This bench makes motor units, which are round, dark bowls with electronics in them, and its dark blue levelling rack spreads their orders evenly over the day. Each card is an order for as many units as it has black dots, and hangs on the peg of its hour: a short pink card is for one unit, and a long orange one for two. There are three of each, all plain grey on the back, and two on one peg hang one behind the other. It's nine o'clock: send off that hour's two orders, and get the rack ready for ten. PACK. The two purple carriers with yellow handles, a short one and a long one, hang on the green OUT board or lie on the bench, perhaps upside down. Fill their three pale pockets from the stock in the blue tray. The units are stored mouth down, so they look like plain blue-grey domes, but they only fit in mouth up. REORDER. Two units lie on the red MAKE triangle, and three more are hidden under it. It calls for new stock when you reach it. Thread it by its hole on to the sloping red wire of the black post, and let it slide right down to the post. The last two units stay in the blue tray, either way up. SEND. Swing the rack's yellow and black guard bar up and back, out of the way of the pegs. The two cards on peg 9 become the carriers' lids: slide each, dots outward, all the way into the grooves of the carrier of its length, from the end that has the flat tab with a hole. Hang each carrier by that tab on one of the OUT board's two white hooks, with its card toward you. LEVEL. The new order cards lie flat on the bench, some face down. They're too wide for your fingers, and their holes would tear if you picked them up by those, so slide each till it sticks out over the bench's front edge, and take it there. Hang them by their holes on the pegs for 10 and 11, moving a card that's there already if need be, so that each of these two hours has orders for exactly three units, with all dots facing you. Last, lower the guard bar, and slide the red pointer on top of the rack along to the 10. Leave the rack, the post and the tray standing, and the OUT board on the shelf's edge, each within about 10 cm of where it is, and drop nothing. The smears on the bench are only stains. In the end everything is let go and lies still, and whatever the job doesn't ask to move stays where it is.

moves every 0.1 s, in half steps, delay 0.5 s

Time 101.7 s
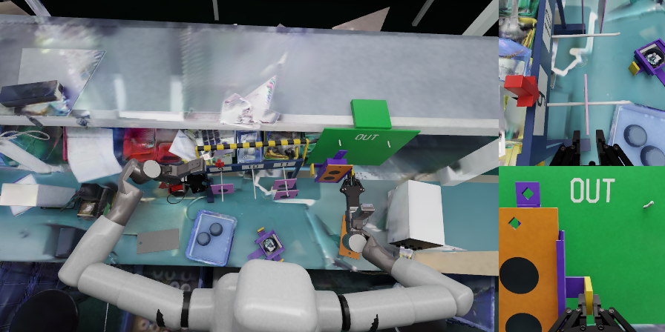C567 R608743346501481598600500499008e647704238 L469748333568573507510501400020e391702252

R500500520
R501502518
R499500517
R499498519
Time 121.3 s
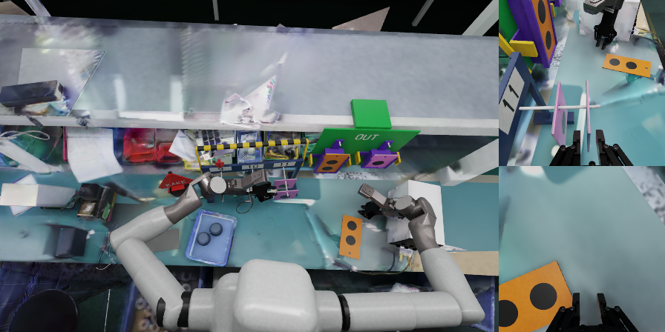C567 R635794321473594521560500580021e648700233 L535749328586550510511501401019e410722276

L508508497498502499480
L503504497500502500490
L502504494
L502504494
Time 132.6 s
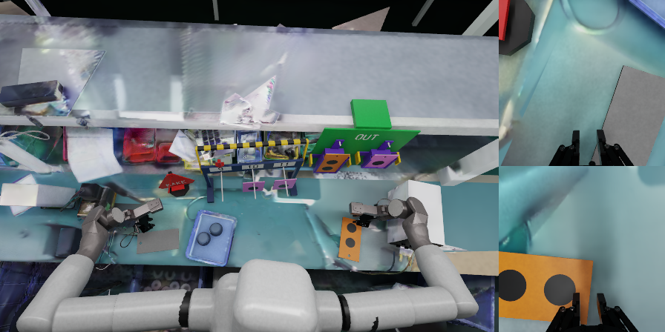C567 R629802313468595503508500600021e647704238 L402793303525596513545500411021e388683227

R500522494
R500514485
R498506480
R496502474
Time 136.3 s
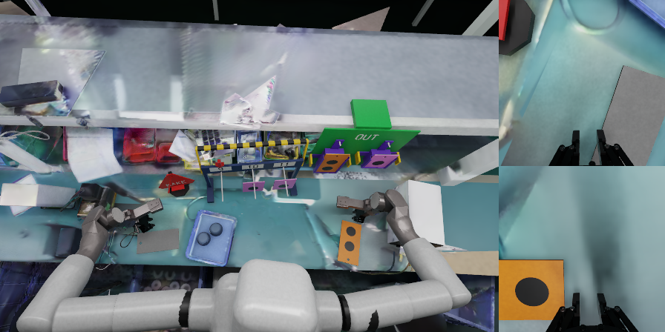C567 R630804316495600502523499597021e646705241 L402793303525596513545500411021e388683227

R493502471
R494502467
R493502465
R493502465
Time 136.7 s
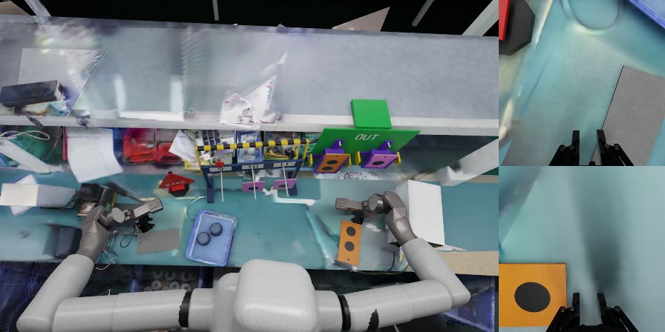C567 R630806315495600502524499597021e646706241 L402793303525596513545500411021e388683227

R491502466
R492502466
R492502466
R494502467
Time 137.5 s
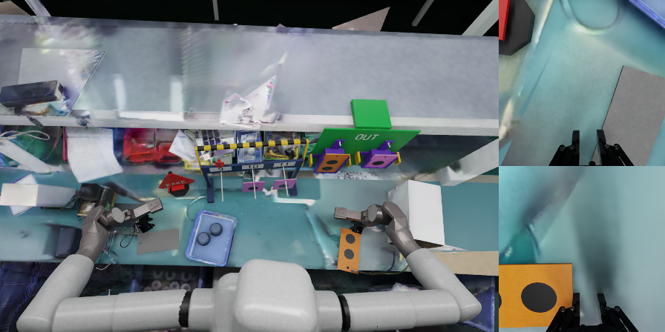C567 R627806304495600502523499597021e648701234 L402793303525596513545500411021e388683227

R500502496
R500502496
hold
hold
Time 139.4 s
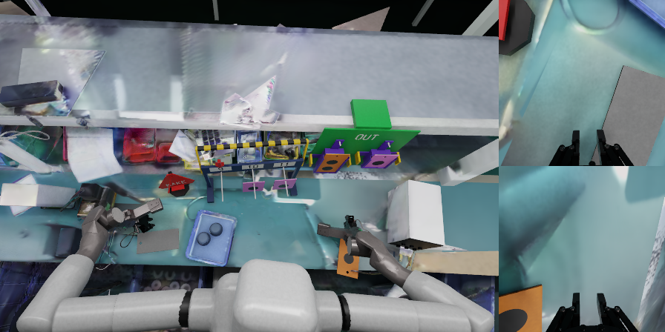C567 R616795310518582554507444583021e648695225 L402793303525596513545500411021e388683227

R472502505528498495500
R470502505528498496500
R471504503529498499500e486562507
R472502505530498500500e483566499
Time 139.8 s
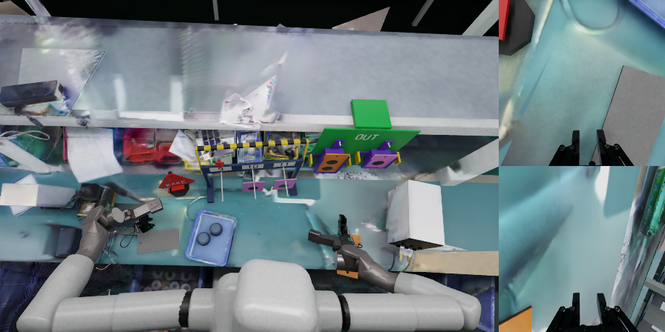C567 R610793312522564574498425566021e648701230 L402793303525596513545500411021e388683227

R472506499533502505500
R468506498537504511500
R474504495532506516500
R480506491526508520500
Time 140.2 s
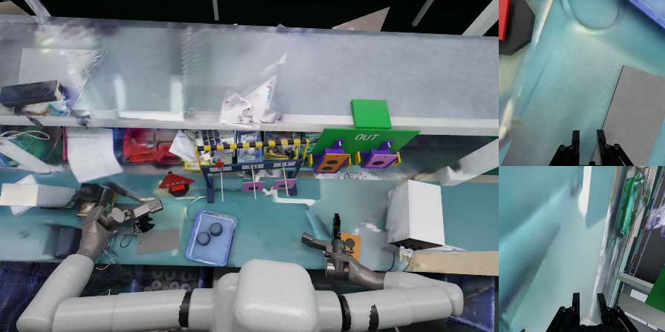C567 R604792314523545586494412547021e646711236 L402793303525596513545500411021e388683227

R486500487525512523500e472558449
R488500478523514529500e468558421
R502504453517520537500
R509508437514522543500
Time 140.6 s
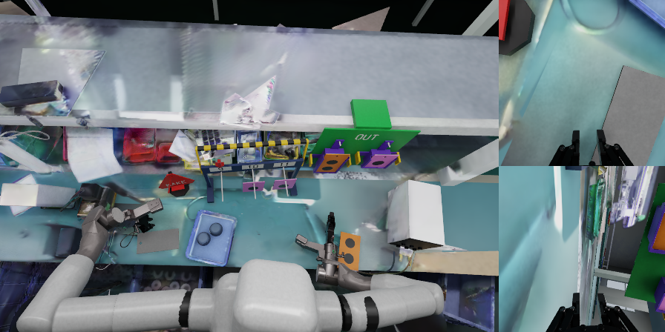C567 R599791315523522595500403523021e642725235 L402793303525596513545500411021e388683227

R519504415508522538500
R528502397501524533500
R536500383497520523500e475458374
R540498374493516512500
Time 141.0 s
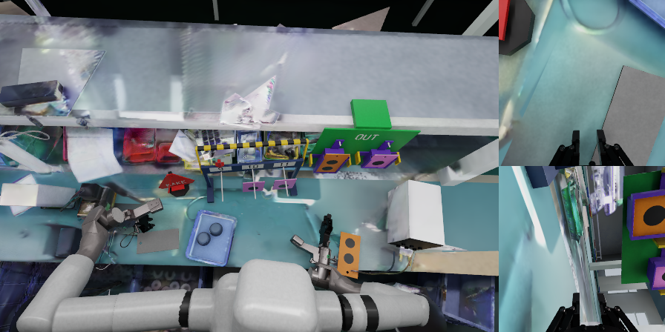C567 R595789312527509596520402503021e636735224 L402793303525596513545500411021e388683227

R545502367488512497500
R544500369490506487500e465422397
R545506367490504476500
R548512364489502469500
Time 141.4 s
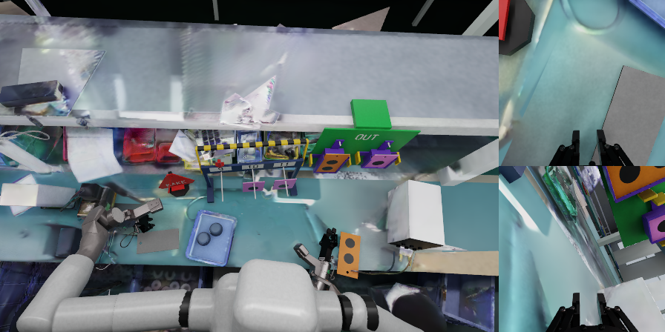C567 R599788296539511592544411492021e630736203 L402793303525596513545500411021e388683227

R550524371491498459500
R552536376492498453500e381480417
R548564412492506458500e377534446
R543586444494512463500
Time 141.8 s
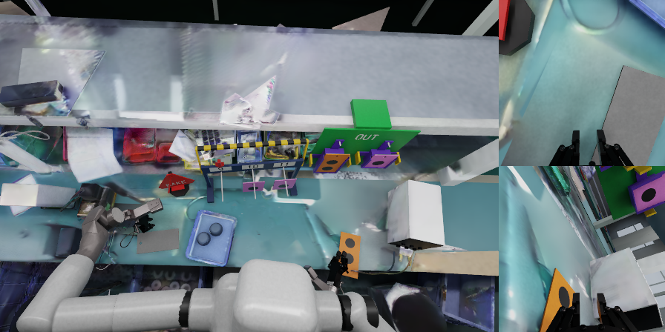C567 R607787271544513589541409493021e624723182 L402793303525596513545500411021e388683227

R524574490499512478500
R516558509498512488500
R505526513500506496500e460534507
R501508507e470512498
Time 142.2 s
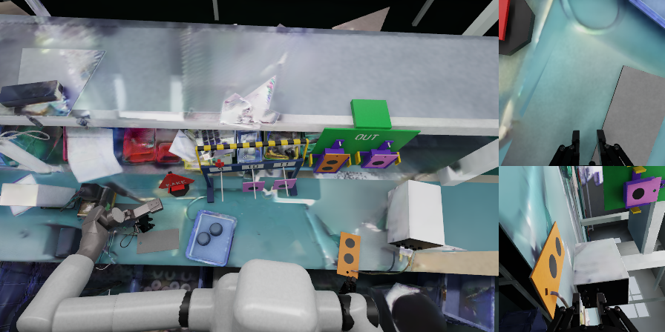C567 R615792248544504590514401498021e607717167 L402793303525596513545500411021e388683227

R504500500
hold
hold
hold
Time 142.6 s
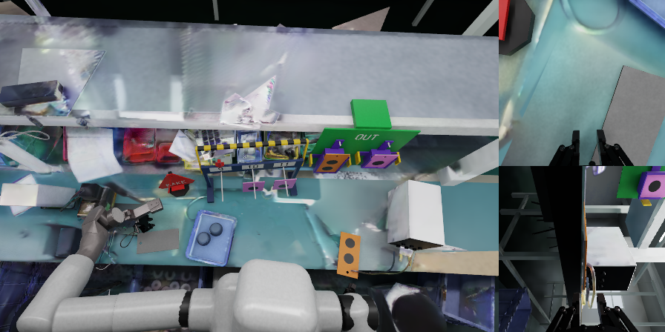C567 R619805244550500586500400500021e594729166 L402793303525596513545500411021e388683227

hold
R509500515
R520500530
R523496538e486512503
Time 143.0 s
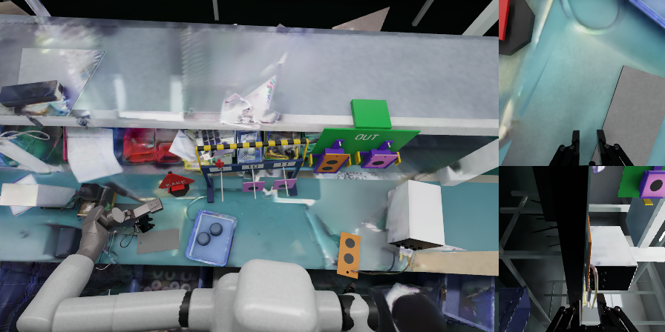C567 R620806244551500586500400500021e591730166 L402793303525596513545500411021e388683227

R522496535e478512501
R521496528
R517496527
R508498516503500499479
R504498506503500499479e481506499
R502500501500500500489e479502498
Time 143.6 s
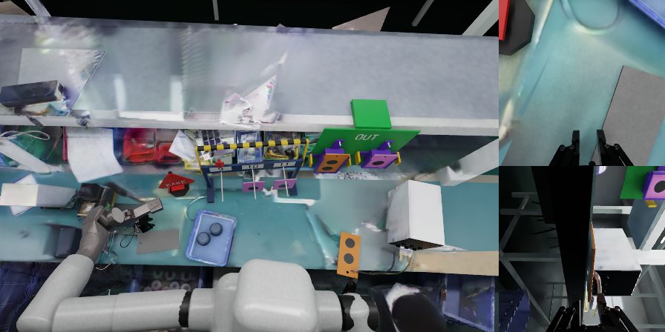C567 R623806250551501586500400501021e590731166 L402793303525596513545500411021e388683227

hold
hold
hold
hold
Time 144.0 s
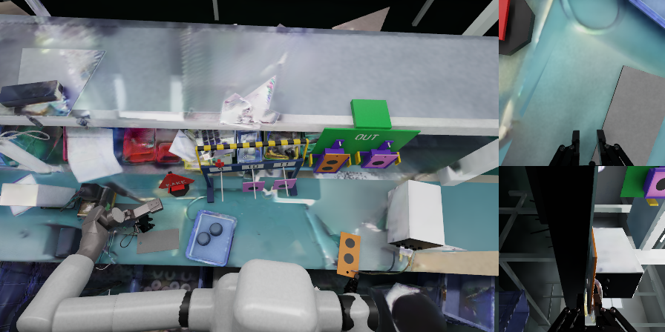C567 R625806254551500586500400500008e589733167 L402793303525596513545500411021e388683227

R500474500
R500446500
R473424517499484491497
R446416536496468483497
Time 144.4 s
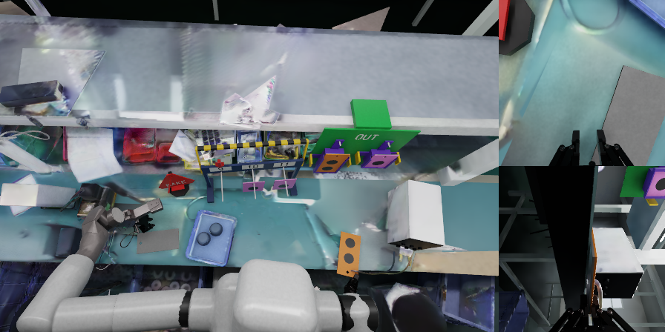C567 R625806254551499586500400500004e587732166 L402793303525596513545500411021e388683227

R425416549496456479497
R417420554497448477497e545440491
R414428555497446477497e552448500
R417432552499446476497
R414442551502444479497
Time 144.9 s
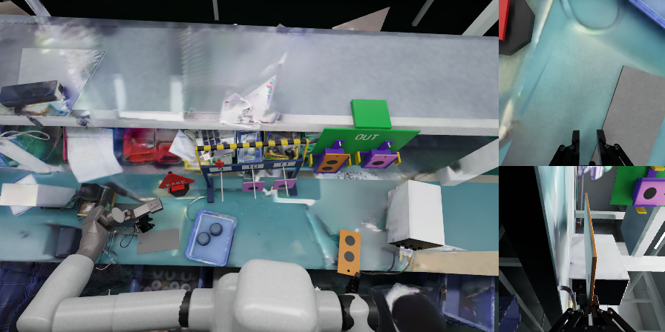C567 R622795257545498589495400500004e590725163 L402793303525596513545500411021e388683227

R414452549504442480497
R414460549505442483497
R415466547509442484497
R412470543512440488497e563522552
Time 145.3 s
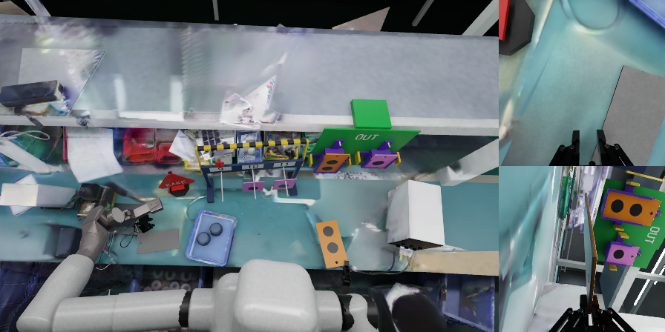C567 R604780268509496599479402498004e600714162 L402793303525596513545500411021e388683227

R412472543514440488497e559534562
R416468545520442489496
R414468544523444492497
R415464542528446490497
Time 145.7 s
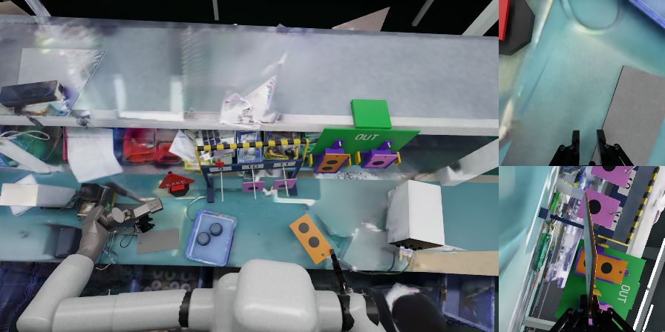C567 R587771277468495595469406485004e616710170 L402793303525596513545500411021e388683227

R417460543533446488497
R427456545536452482497
R435456546538458477497
R445460542539462469496
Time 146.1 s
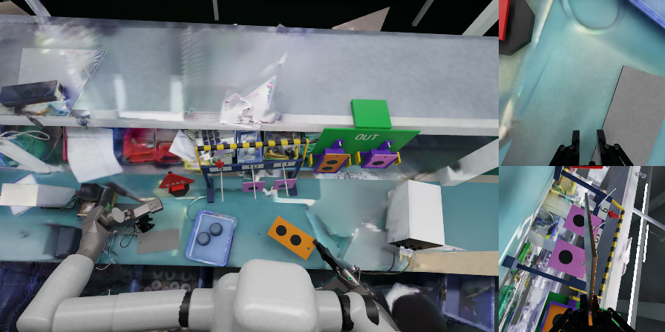C567 R569766285432491572473411463004e628716183 L402793303525596513545500411021e388683227

R454464542539464464497e522504592
R464466539536468461497
R469470537536470456496
R476474536534472456497
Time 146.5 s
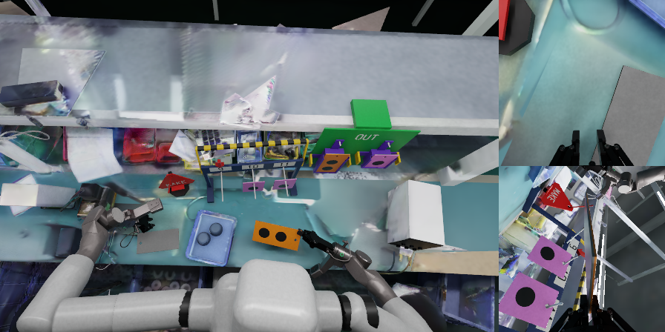C567 R552759292410487541483424437004e637724203 L402793303525596513545500411021e388683227

R478478536534474456497
R483480536532476455497
R483480534530476454497
R486482533526476453496
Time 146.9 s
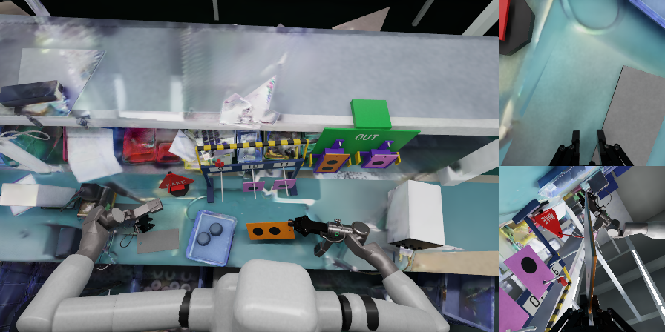C567 R543755299401506515484446418004e641726220 L402793303525596513545500411021e388683227

R484482532526476454497e486478600
R486484529523480462497e489464589
R494488526517484464497
R494492519514486467497
